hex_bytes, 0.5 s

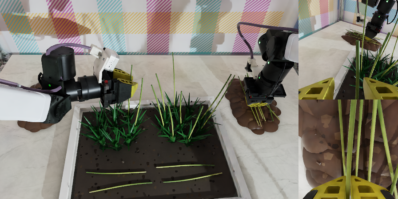R 321 549 494, 0 99 15, 100 0 -1, 2. L -47 430 462, 90 20 39, 42 -15 -90, 33. Camera 585, 0 73 68, 100 0 0

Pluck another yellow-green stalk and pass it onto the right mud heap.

7FA7FF8157EC7EE81DFFA80380880580080880DFCF
